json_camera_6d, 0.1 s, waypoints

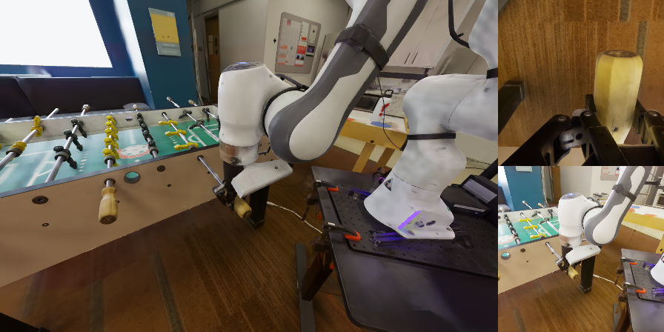R -35 110 463, -7 80 59, -81 30 -50, 36. Camera 415, 5 -84 -55
{"arm": {"position": [-0.035, 0.110, 0.463], "rotation": [0.578, 0.519, -0.629, -0.812, 0.297, -0.502], "gripper": 0.036}}

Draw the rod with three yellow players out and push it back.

{"arm": {"position": [-0.001, 0.136, 0.424], "rotation": [0.566, 0.542, -0.621, -0.819, 0.282, -0.500], "gripper": 0.000}}
